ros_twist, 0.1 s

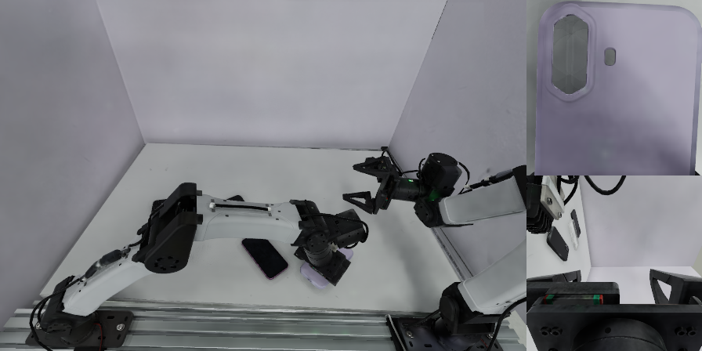R 280 -219 224, 16 99 0, 2 0 100, 98. L 155 -151 48, 24 -29 -93, -69 -72 5, 76. Camera -198 11 652, 76 0 -65, 1 -100 2

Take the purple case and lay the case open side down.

right_twist: {linear: {x: 0.000, y: 0.000, z: 0.000}, angular: {x: 0.00, y: 0.00, z: 0.00}}
right_gripper: {position: 0.099}
left_twist: {linear: {x: -0.005, y: -0.004, z: 0.006}, angular: {x: 0.03, y: 0.03, z: 0.00}}
left_gripper: {position: 0.050}
